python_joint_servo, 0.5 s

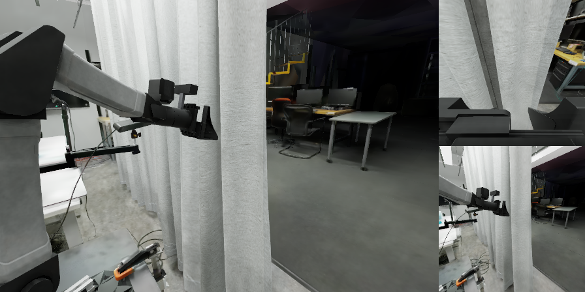R joints 31 99 74 8 29 8, 480 193 269, 97 1 -24, 1 -100 -1, 74. Camera 102 -332 408, 61 75 -26, 77 -64 -3
arm.servo_j([0.533, 1.721, 1.293, 0.147, 0.509, 0.144])
arm.gripper.move(0.074)

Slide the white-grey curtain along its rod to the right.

arm.servo_j([0.539, 1.822, 1.350, 0.242, 0.533, 0.106])
